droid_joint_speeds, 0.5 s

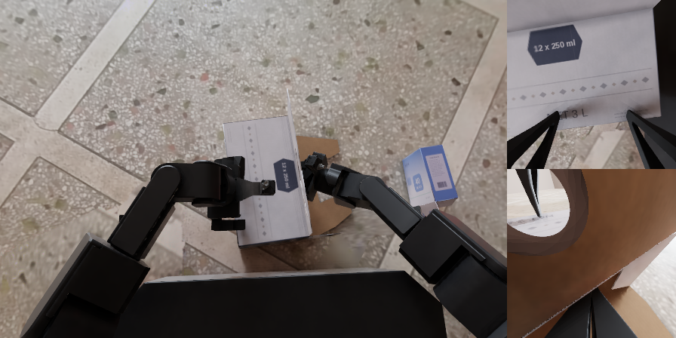R joints -27 17 57 -42 -16 30 -25, 434 -51 98, 43 84 -34, 88 -47 -1, 0. L joints 23 -19 -39 79 23 -60 -63, 352 58 172, -1 -37 -93, -100 4 -1, 99. Camera 226 64 950, 23 -5 -97, -5 -100 4

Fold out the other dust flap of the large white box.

[-0.05, -0.09, 0.02, 0.15, 0.03, 0.00, -0.06, 1.00, 0.00, 0.00, 0.00, 0.00, 0.00, 0.00, 0.00, 0.00]
